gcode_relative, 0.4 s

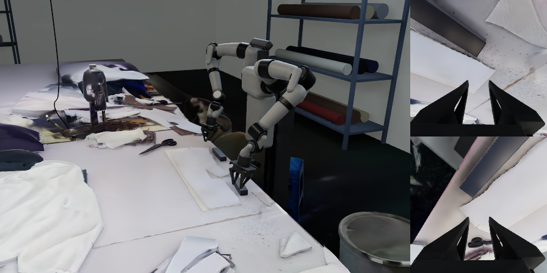R 220 -172 77, 21 0 -98, 73 66 16, 39. L 289 388 75, 24 -1 -97, -41 91 -11, 40. Camera 917 1699 822, -32 -88 -34, -94 34 0

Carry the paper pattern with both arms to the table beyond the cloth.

T1 G91 G1 X12.4 Y-23.5 Z-1.6 A-8.6 B-1.6 C11.4 S32.1
T2 G91 G1 X15.4 Y26.1 Z-0.7 A4.5 B-3.4 C-14.9 S32.3
